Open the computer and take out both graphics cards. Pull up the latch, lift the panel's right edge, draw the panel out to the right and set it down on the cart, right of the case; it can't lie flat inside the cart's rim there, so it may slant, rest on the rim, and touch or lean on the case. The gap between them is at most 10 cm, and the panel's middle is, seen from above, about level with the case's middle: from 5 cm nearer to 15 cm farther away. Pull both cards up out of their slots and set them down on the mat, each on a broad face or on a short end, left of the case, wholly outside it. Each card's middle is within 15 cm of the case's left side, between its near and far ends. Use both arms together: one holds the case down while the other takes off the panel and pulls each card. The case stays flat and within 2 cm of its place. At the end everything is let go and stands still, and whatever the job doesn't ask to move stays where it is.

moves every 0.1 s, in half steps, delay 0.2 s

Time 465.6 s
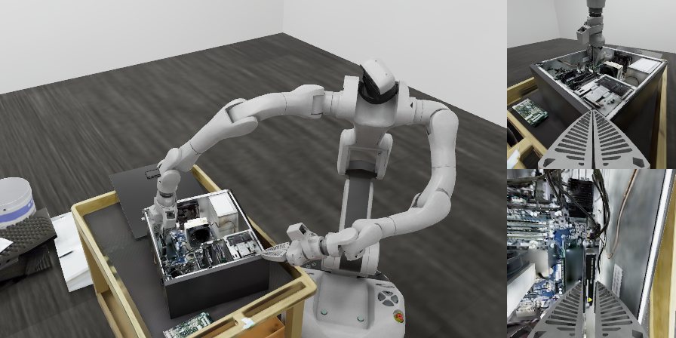C534 R408811580479597507410483459019e486667589 L508787537420550533538500592000e655730540 E447544

L501504498
L501504498
L501504498
L501504498
L501504498
L501504498
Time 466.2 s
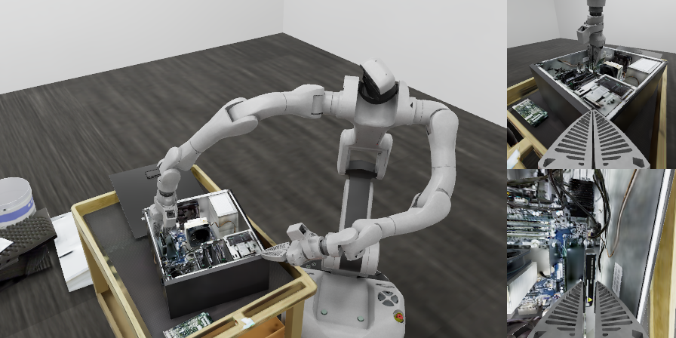C534 R409810580479597507410483459019e486666589 L508787537420550533538500592000e655730540 E447544

L501504498
L501504498
L501504498
L501504498
R500492500 L501504498
R503482499 L501504498
R510470483 L501504498
R514462469 L501504498
R515444467 L501504498
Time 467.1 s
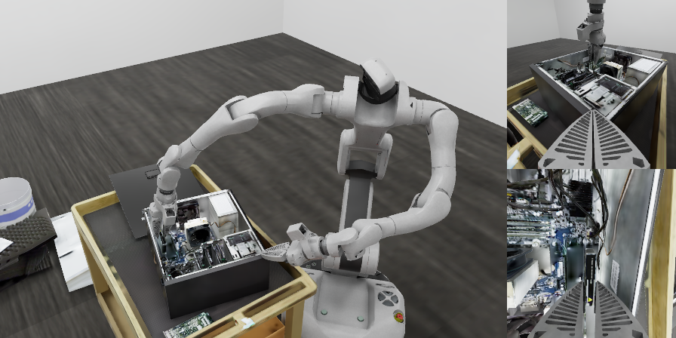C534 R409806580479597507410483460019e487662589 L508787537420550533538500592000e655730540 E447544

R514428473 L501504498
R512414477 L501504498
R510404480 L501504498
R510400480 L501504498
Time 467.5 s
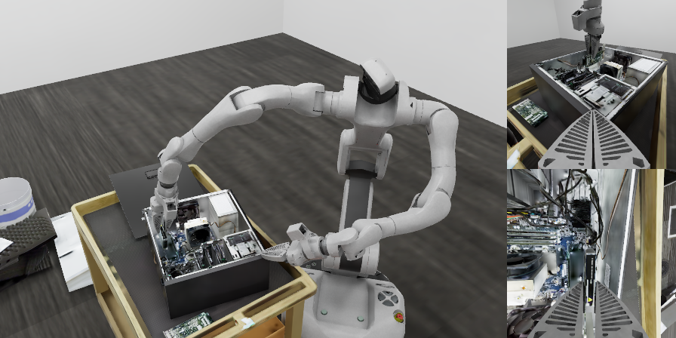C534 R412795576479597508410483460019e490653587 L508787537420550533538500592000e655730540 E447544

R510400480 L501504498
R510400480 L501504498
R508400482 L501504498
R504440486 L501504498
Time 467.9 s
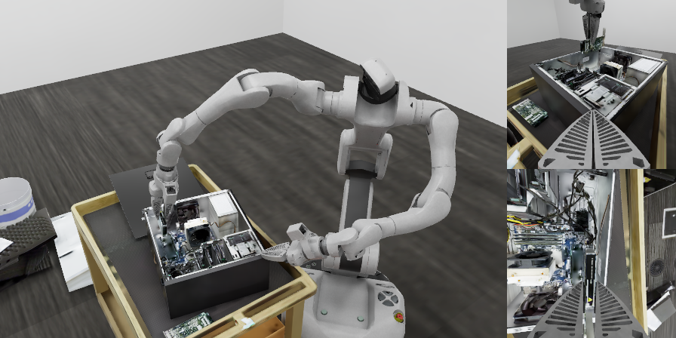C534 R414775574479597507410484460019e496640588 L508787537420550533538500592000e655730540 E447544

R499480490 L501504498
L501504498
L501504498
L501504498
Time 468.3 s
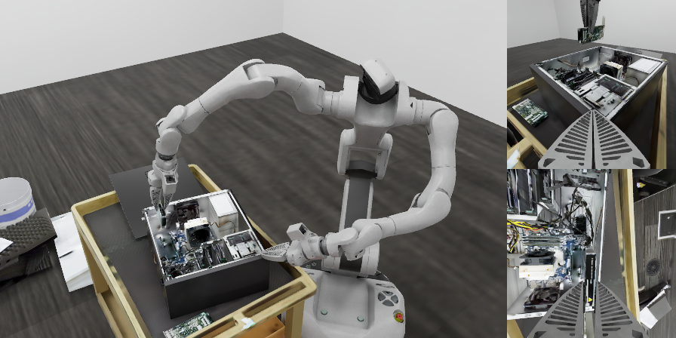C534 R414765572479597507410483460018e500633589 L508787537420550533538500592000e656730540 E447544

L501504498
L501504498
L501504498
L501504498
L505476499
L511446497
L527424493501500503514
L544420493501502503509
L557422490502502501514
L563420488502500501508
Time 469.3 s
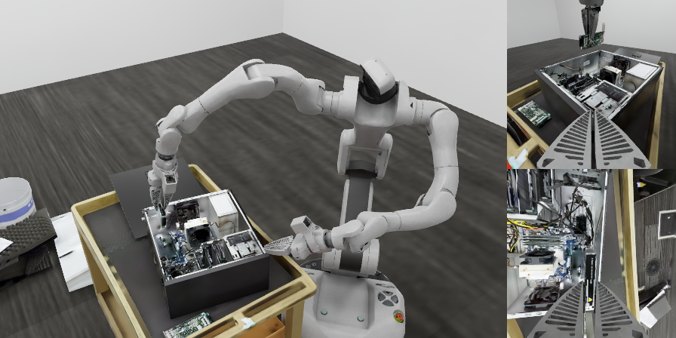C534 R414765572479597507410483460018e500633589 L514776536420550533538500593008e662728538 E447544

L563422488502500501515
L563424491500502500511
L564424489500502500515
L564422489502500501511
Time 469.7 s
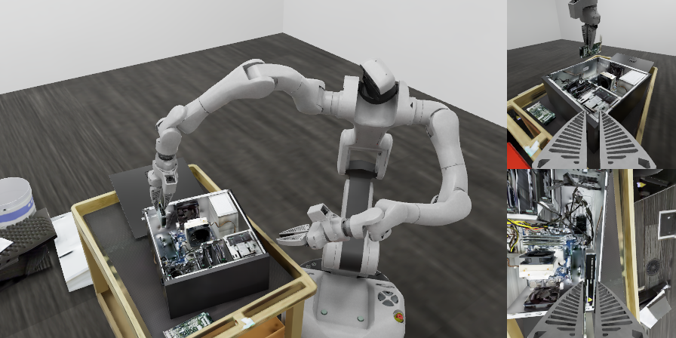C534 R414765572479597507410483460018e500633589 L525762533420550533537500593022e672725537 E447544

L563424491502500501515
L563426491500502500511
L537454496499502502506
L511484502e515484495
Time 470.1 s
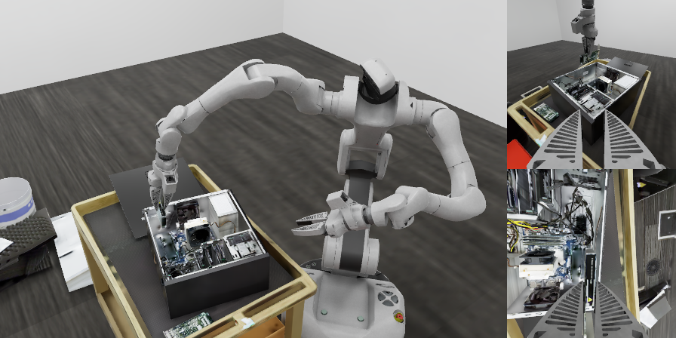C534 R414765572479597507410483460018e500633589 L538747530420550533537499593040e681720535 E447544

L502494508e506490494
L501490503
L497490505
L497490505
